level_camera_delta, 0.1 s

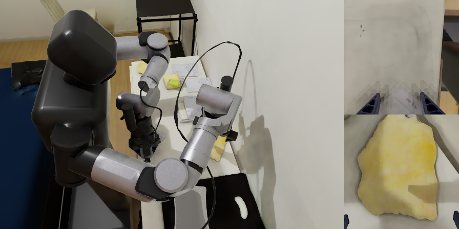R 165 768 479, 12 96 27, 90 1 -44, 103. L -109 861 434, 5 97 -24, -98 1 -20, 42. Camera 879, 0 80 60, 100 0 0

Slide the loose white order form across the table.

R500500500500500500501 L501503500500500500501
